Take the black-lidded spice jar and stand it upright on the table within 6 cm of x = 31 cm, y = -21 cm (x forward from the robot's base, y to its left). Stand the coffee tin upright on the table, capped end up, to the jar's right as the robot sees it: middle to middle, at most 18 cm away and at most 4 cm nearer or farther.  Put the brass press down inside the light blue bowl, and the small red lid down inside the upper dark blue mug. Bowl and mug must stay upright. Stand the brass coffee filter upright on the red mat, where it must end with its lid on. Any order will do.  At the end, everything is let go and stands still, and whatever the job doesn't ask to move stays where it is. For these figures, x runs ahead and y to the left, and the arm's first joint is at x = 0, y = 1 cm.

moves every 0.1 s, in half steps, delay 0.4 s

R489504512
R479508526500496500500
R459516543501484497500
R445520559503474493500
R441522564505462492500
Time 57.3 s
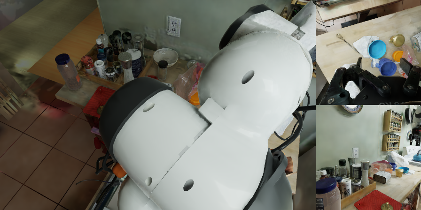C554 R574649364482598504426484566088e507556274

R442522561506454491500
R446522556509450492500
R450522551509448492500
R452522550509446492500
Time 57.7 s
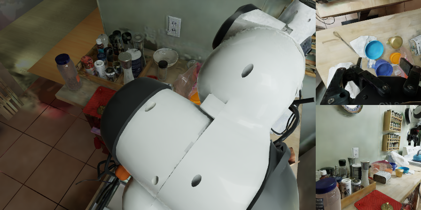C554 R568650369484599502421486559088e508556274

R452522550511446491500
R452522550511446491500
R452524550511444491500
R453524549512444492500
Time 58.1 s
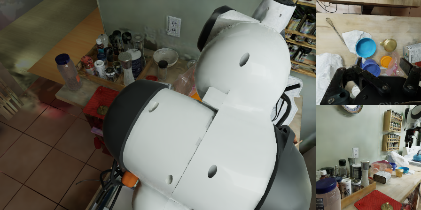C554 R560653377488599501408488538088e510555275

R454526551512444492500
R456526550512444492500
R454526551512444492500
R453526549513444494492
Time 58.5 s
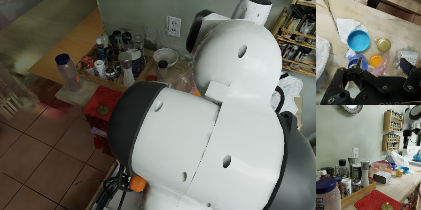C554 R552656384491600503401491512088e512555277

R453528552511444495492
R453530552512444497490
R454532554513446499500
R455536555514446500493
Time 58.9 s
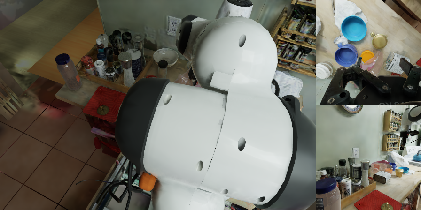C554 R544660391493600506401494484087e515554279

R457540554513446501500
R461544554514446503492
R464548554514446503500
R469552556513446506494
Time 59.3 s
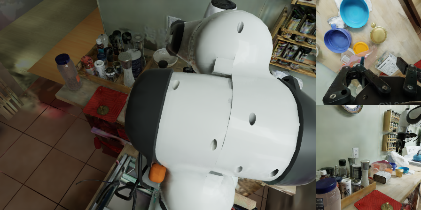C554 R537664398494599509409498458076e517553284

R474554555513446506500
R479556556513446506500
R485558557513446506500
R489560560513446506500
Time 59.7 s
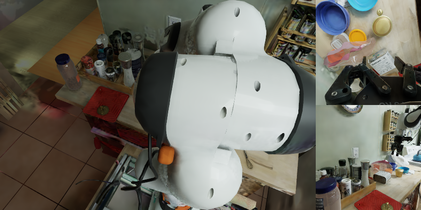C554 R531671405491599513424501435068e520552292

R491562560513446506500
R496562560513450506500
R496558557510456505500
R499550553509462503500
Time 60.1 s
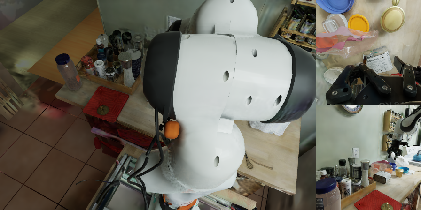C554 R527679410484598515444503417065e521552302

R501532542508474502500
R501526538506482501500
R499522532506488501500
R497520528506492501500
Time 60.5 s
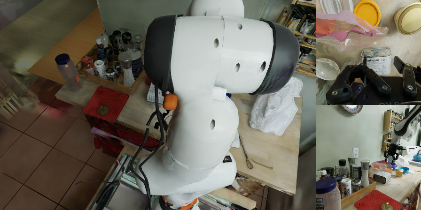C554 R525688415477596514465506406065e521554314

R496520527506494501500
R497518525506494501500
R497518525506494501500
R497518525506494501500
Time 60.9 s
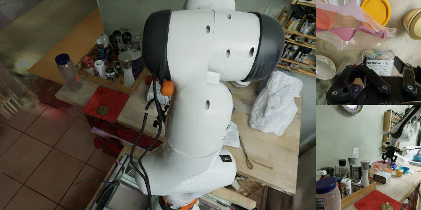C554 R524693418475596513474506404065e520556322

R497516525506496501500
R496510524504496500500
R497504521
R499500520
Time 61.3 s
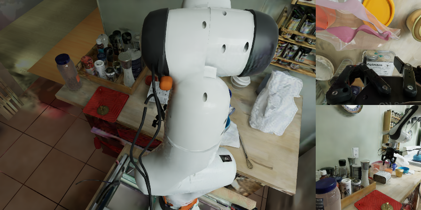C554 R524696419474596513476506403065e519557325

R499498520
R499498517
R500498514
R499500510
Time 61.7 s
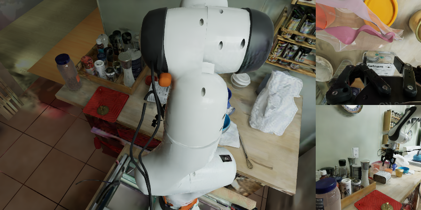C554 R524698420474596512477506403065e519557327

R500500504
hold
hold
hold
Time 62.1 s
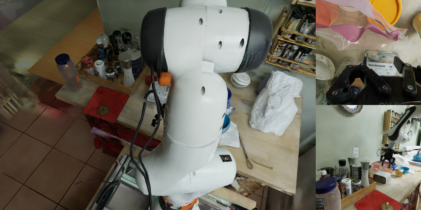C554 R524697422474596514478508403065e518558328

hold
R498510504
R494522509501498502500
R492536513
R490546514500496500500
R491552515
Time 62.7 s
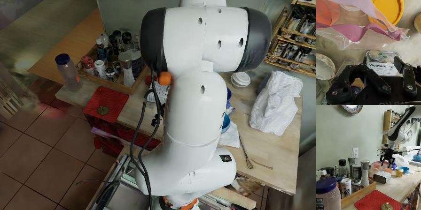C554 R524698422474595514478508403065e518558329

R493554514
R496540512
R497536509
R498530508
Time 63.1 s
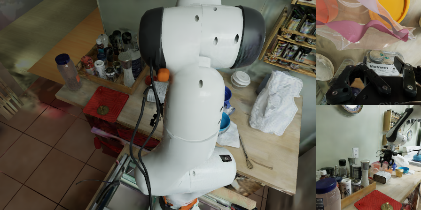C554 R522702424473595514479509403065e517560332

R497526507
R499520506
R499516506
R497514507
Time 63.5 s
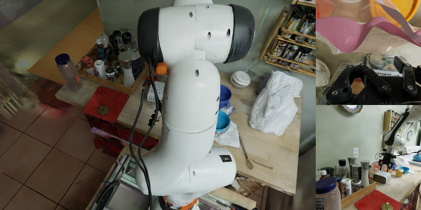C554 R520709425473595514480509402065e516563338

R494514506
R493516504
R493514504
R498510504
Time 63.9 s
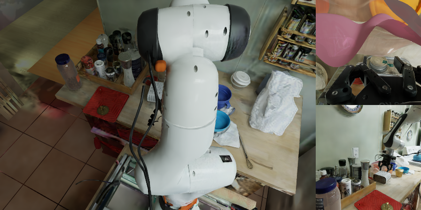C554 R519712425473595514480508402065e516564341

R502506503
R502502503
R504500502
R504498502
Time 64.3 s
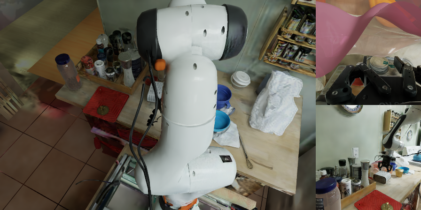C554 R517714425473595514480508402065e515565342

R504498502
R504498502
hold
hold
hold
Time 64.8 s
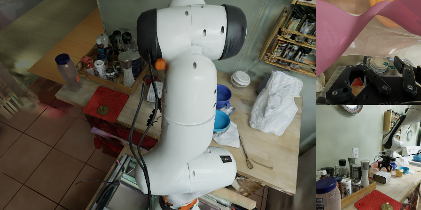C554 R517715426473595514480508402065e515566343

hold
R497500499500498500460
R499498498500498500460
R500498500500498500460
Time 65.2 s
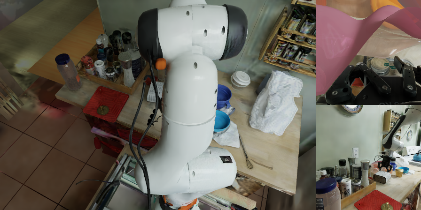C554 R518714426473595514480509402065e515566343

R500498500500500500467
R501498497500500500476
R501498497500500500478
R503484486500500500478
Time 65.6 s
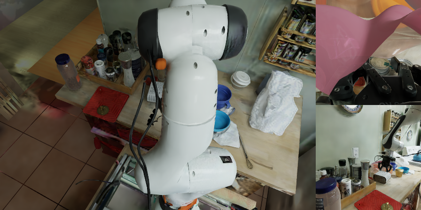C554 R518714426473595514480509402048e515566343

R504470476500500500478
R504444466
R508420457
R511400450
R511390443
R513390435495502503490
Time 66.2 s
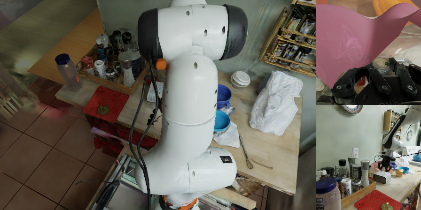C554 R518714426473595514481509402043e516565342

R515396428495502503490
R521406422495504503490
R528414418495504503490
R534422413495504503490
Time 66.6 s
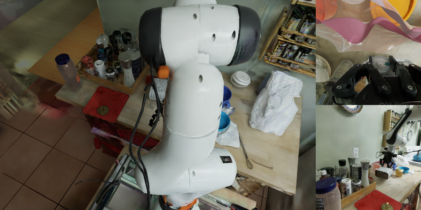C554 R521703423475595516482511402043e517560332

R539428413494504502490
R542436411492506495490
R545440411493506490490
R548448412492508481490
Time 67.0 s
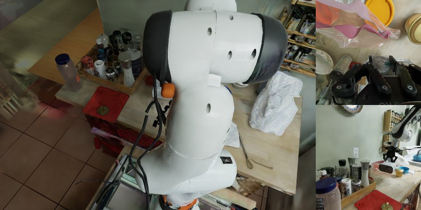C554 R526691416475596515483511402043e520555318

R551452412491510475490
R553456413488510470490
R555460416488512467490
R560464420488512467490
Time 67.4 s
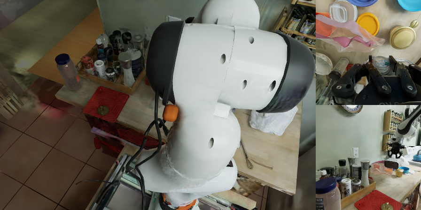C554 R534684407479597514482510402043e522552305

R567468423489512464490
R571472425489512464490
R574474426488514463490
R576476429488514463490
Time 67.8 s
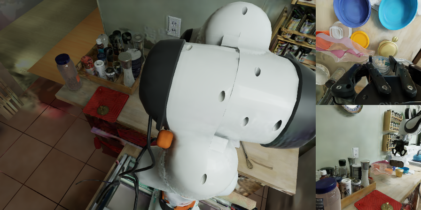C554 R544679397494599510481509402043e520552293

R578478433489514462490
R582480435489514462490
R583482437489514462490
R583484437488514463490
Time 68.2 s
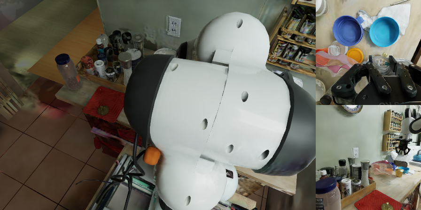C554 R555676389511599504479507402043e516552287

R584486438488514460490
R584486438488512460490
R583486441488512460490
R583488441488514460490
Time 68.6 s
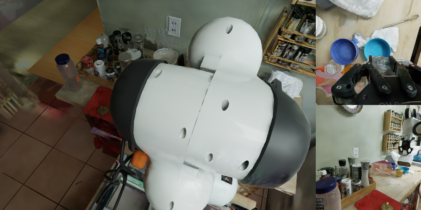C554 R567674381528596498477505403043e512553285

R585490443488514460490
R585494443488514460490
R583498444487512461490
R583500444488512463490
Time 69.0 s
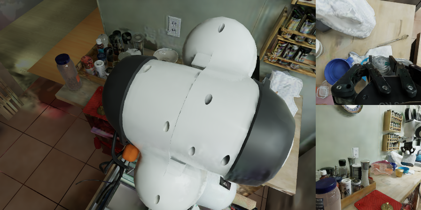C554 R579673373545589491474503404043e509553287

R584502446489512462490
R584502446488512460490
R582502447488512460490
R582504449488512460490
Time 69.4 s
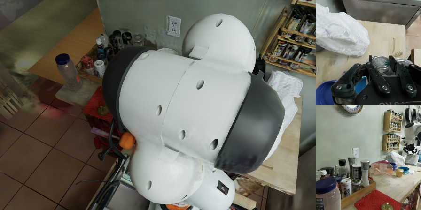C554 R592673365559579483470501405043e508553291

R584504453488512460490
R586504456488510460490
R587506458488510460490
R587510461491508460490
